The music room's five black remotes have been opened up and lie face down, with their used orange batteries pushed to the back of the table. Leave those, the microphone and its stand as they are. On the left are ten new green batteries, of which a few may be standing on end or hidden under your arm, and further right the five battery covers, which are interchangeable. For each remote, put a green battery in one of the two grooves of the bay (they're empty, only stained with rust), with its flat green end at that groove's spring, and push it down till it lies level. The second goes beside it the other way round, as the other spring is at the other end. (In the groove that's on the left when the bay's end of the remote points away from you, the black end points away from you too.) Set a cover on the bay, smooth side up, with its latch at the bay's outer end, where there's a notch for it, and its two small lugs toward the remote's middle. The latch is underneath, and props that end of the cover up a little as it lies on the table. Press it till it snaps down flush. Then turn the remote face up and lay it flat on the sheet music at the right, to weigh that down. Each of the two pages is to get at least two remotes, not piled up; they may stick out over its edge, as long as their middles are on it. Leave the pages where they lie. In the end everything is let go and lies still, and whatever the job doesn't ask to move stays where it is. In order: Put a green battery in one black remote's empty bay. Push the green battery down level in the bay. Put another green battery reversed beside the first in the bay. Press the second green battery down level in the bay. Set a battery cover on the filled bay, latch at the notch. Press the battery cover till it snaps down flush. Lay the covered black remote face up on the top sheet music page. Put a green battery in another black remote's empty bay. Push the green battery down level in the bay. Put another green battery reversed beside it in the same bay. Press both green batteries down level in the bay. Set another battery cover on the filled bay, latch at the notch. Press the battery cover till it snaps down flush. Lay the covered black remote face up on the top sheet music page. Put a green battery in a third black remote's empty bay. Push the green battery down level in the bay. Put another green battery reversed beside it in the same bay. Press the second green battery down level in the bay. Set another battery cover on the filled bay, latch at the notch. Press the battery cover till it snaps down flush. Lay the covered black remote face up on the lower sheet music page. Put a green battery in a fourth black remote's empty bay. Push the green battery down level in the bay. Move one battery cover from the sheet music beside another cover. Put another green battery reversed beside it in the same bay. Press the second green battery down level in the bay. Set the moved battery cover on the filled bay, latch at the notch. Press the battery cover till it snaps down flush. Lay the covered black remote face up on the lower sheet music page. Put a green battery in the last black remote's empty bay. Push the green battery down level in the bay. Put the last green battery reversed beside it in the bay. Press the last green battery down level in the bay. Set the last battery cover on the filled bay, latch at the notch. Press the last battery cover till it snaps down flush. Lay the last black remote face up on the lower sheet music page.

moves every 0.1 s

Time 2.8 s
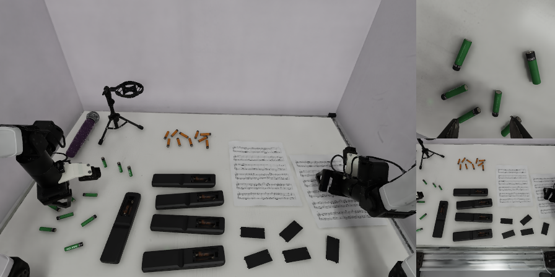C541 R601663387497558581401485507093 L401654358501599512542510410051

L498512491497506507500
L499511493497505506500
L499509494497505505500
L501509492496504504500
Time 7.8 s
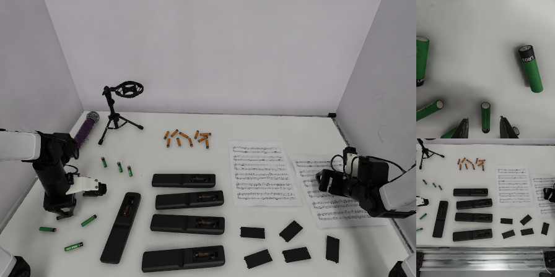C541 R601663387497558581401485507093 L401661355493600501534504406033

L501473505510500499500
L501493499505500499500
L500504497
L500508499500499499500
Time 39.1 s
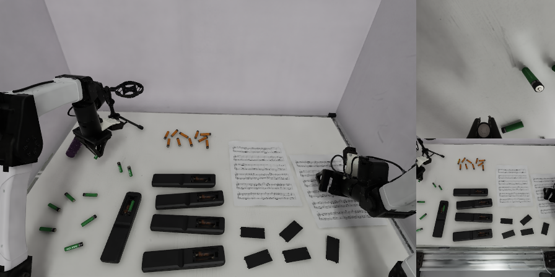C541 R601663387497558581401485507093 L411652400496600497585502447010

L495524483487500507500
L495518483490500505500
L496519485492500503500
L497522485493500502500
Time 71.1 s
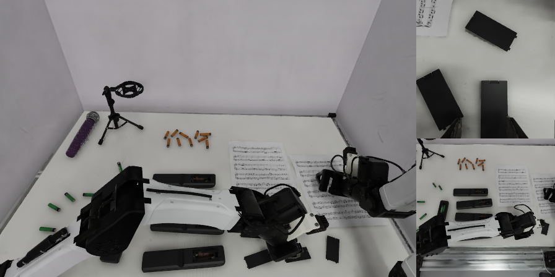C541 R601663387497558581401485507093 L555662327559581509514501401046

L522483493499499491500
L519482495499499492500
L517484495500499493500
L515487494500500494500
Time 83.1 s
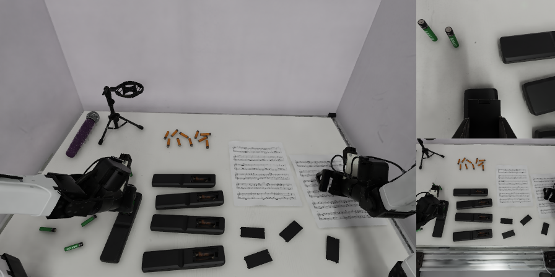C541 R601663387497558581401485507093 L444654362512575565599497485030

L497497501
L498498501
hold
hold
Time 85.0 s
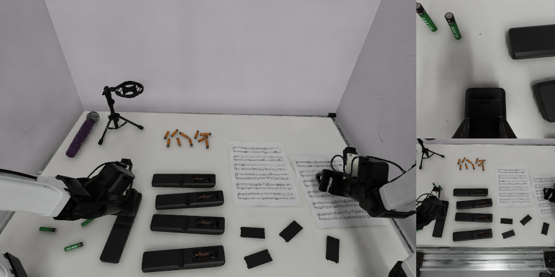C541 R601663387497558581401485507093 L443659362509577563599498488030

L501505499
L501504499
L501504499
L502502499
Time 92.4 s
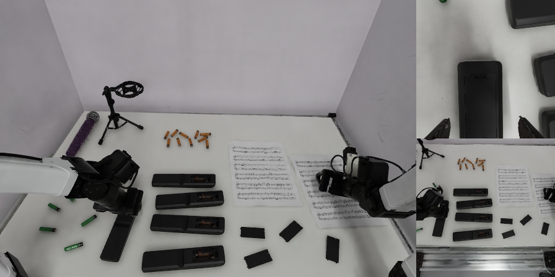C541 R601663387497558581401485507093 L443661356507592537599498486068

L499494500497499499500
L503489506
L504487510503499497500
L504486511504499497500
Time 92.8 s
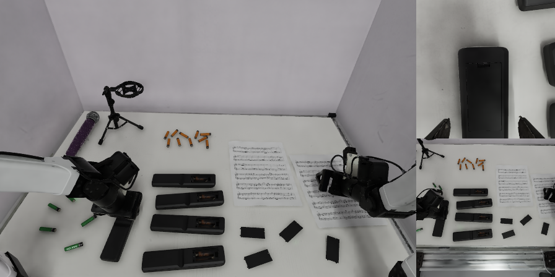C541 R601663387497558581401485507093 L442662354506594533599499485068

L504486511504499497500
L504488510504499498500
L503491507503500498500
L501494504
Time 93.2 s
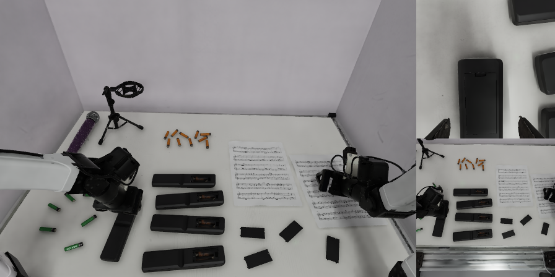C541 R601663387497558581401485507093 L443660357508593535599497486068

L500497502
L500499502
L501502501501500501500
L501507501500500501500
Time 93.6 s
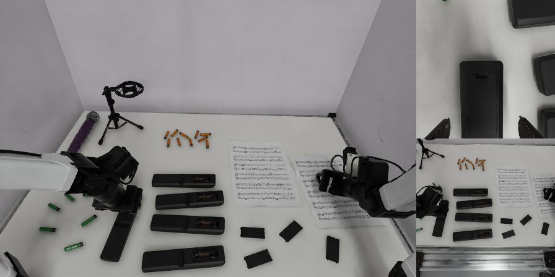C541 R601663387497558581401485507093 L443660357508593536599497487068

L501511502499500502500
L501514501498500502500
L501517501498500503500
L501514502
L502513502499500502500
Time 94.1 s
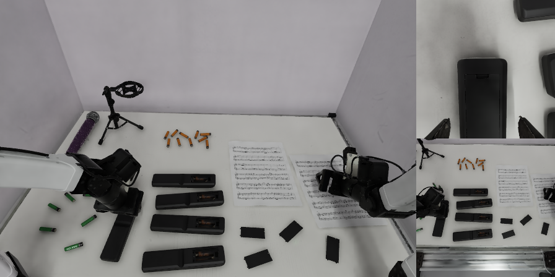C541 R601663387497558581401485507093 L443663357506594534599498487068

L501513502
L501512501
L501511501499500502500
L501511501
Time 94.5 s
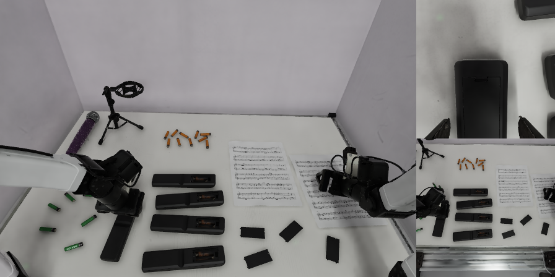C541 R601663387497558581401485507093 L443664357505594533599499487068

L500511500
L500509501
L501506501
L501506501
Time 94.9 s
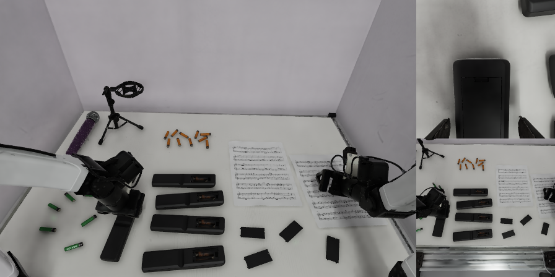C541 R601663387497558581401485507093 L443665357505595532599499487068

L500506500
L500506501
L500506500
L500504500
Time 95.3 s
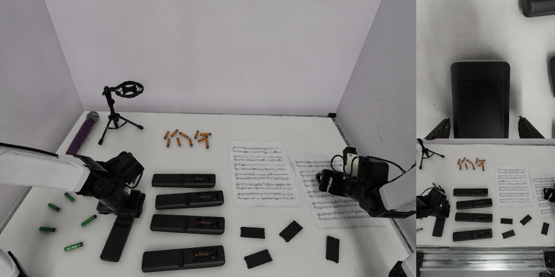C541 R601663387497558581401485507093 L443666357505595532599500487068

L499503499
L498501499
L498501499
L498502498
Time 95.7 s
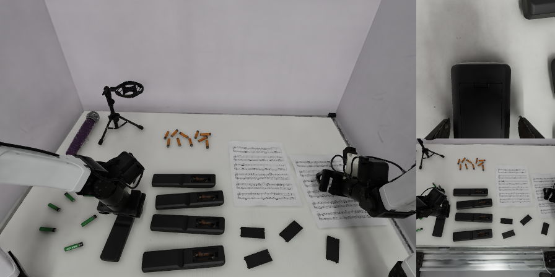C541 R601663387497558581401485507093 L443666358504594533599500487068

L498502498
L499502498
L499502498
L499502498
L498501498
L498502498
L498502498499501501469
L499501498499501501469
L499501498499500500480
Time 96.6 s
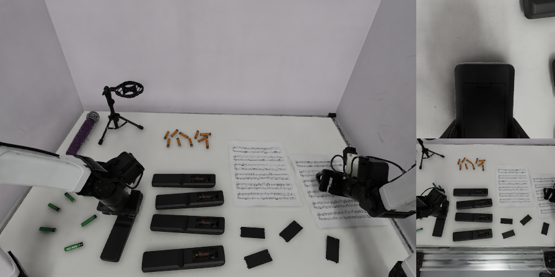C541 R601663387497558581401485507093 L443666358504594533599500487048

L499501498499500500490
L499501498499500500490
L500501498499501500490
L501492499500501499490
L502483500502500498490
R495485503501500503500 L501467499
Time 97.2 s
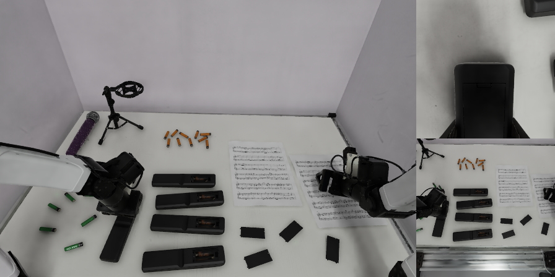C541 R601663387497558581401485507093 L442666357503595532599501487048

R491470506502500506500 L500450499501500498490
R479454502497499512500 L506434503502500495490
R468441499494498518500 L513424508502500491490
R458439491488495523500 L523424511501500484490
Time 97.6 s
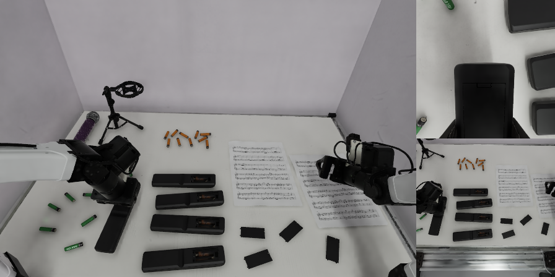C541 R597647390492555583403476506093 L444651358507594533599497486048

R454448482482493525500 L529428510498499479490
R456468477479492525500 L532448512496498476490
R456480476478492524500 L535464514495498475490
R464491478480493520500 L531478512495498478490
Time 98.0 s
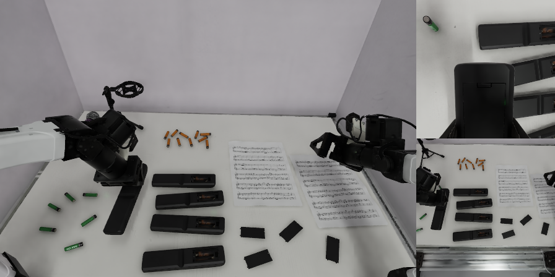C541 R585633388474560576410457503093 L450639361522593530597480488048

R462501482481492521500 L536483516496498475490
R459506486482491522500 L543479522499497470490
R453506488483489525500 L550474528502496465490
R449505489484488526500 L553472530503496463490
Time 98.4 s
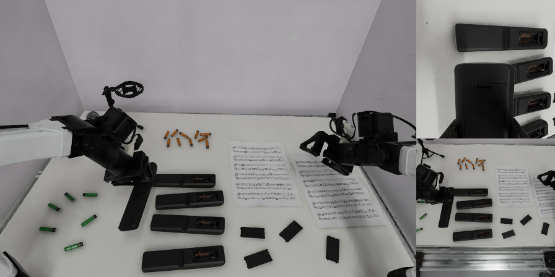C541 R575634384457564564419441505093 L458639364539588526592461494048

R449498489486487527500 L553473530502497462490
R449492491489487527500 L551476527501497462490
R450491491490486527500 L549477526501498462490
R450491492491486527500 L549474525502498462490
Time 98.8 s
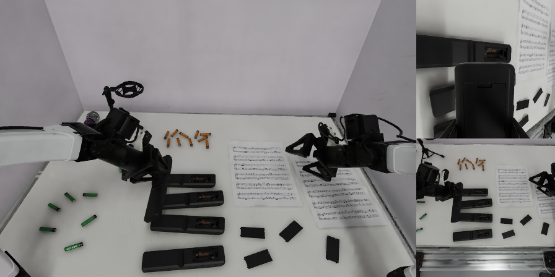C541 R562636381438559551434425506093 L469639370560575527578437500048

R450490491492485527500 L548470526503498462490
R450490491493485527500 L548466526504498461490
R451489490494484527500 L546464526504499461490
R452489490494483527500 L546463525505500461490
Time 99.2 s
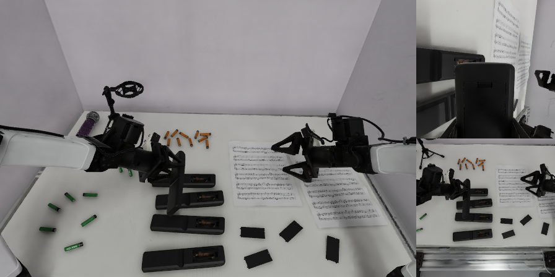C541 R549635380420546539452413504093 L480640376577557529558419506048

R453490487494483527500 L545461523505500461490
R454490486494482527500 L544459521506501461490
R455488484495482527500 L543458519507501461490
R456486485496481527500 L543456516508502461490
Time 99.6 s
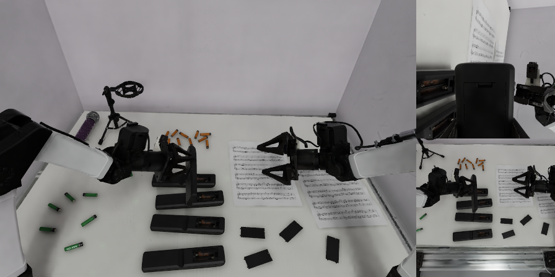C541 R535634378407528525473404505093 L489642383587536533534407511048

R455485486499481526500 L543458512509502463490
R453483488501481525500 L542458511510503465490
R451486489503485520500 L534455510512503471490
R452485492505488516500 L528450511514503476490
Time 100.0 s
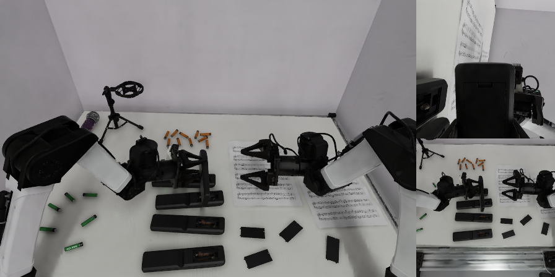C541 R521636375401509509492401508093 L498647385592519533515402515048

R457482496507492512500 L520447510515502481490
R463485500507495509500 L516449508514502485490
R470491503505498505500 L513457505513502488490
R476496504503500502500 L512463503511502490490
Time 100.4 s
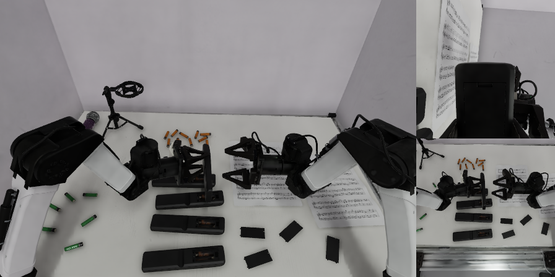C541 R510633373400501502499400501093 L499643387593511534508401510048

R480499504 L511466502510502491490
R483501504 L511466502510502492490
R487504504 L510466503510502492490
R489507503 L510465503510502492490
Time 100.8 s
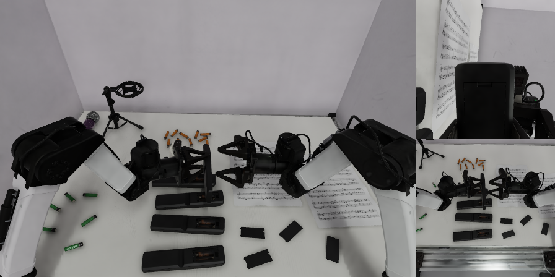C541 R505632373400500502500400500093 L500643386593511534508401510048

R490508501 L510465503510502492490
R489508501 L509468502509502492490
R488508500499500498500 L506475501507501494490
R489506500 L502485499504501496490
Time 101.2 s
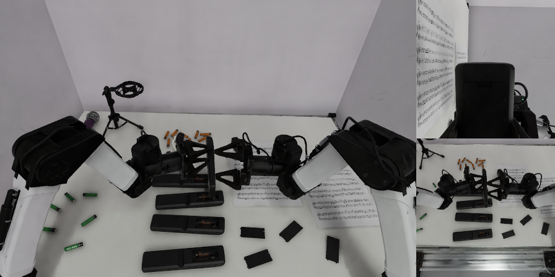C541 R503633372400500502500400501093 L502636387594503534502400503048

R492505501 L501492499
R494505502 L500495499
R495505502 L500497499
R496504502 L500498499
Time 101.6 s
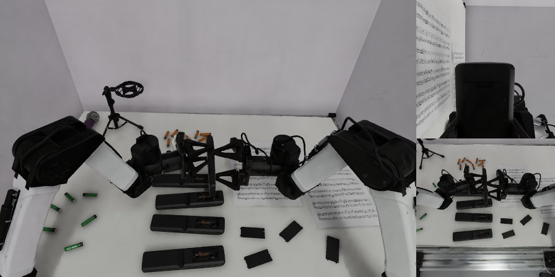C541 R502633372400501502499400501093 L502635387594501533501400502048

R496504502 L500498499
R496504502
R496504502
R497504501
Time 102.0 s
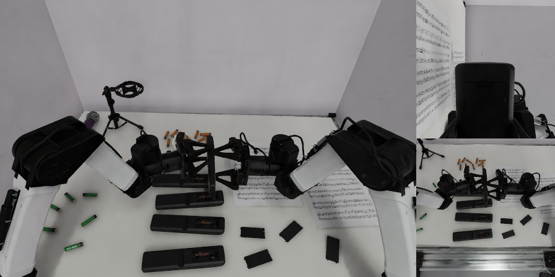C541 R502634373400501502499400501093 L502635387594501533501400502048

R499503500
hold
hold
hold
hold
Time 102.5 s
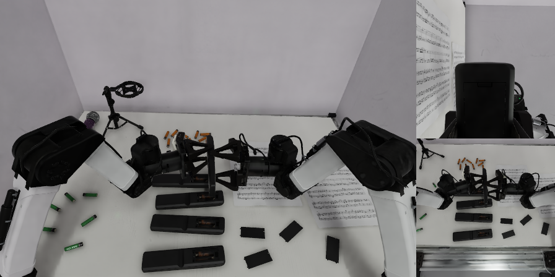C541 R501635373400502502498400501093 L502635387594501533501400502048

R500499500500499501460
R500499500500499501460
R500499500500499501460
R500498500500500501481 L500502500
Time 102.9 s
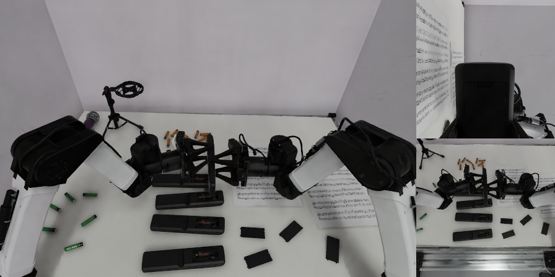C541 R501635373400502502498400501048 L502634387594501533501400501048

R501497500500500501487 L500502500
R501498500500500501489
R500498500500500501489
R501498500500500501489
R501498500 L500502501500500501532
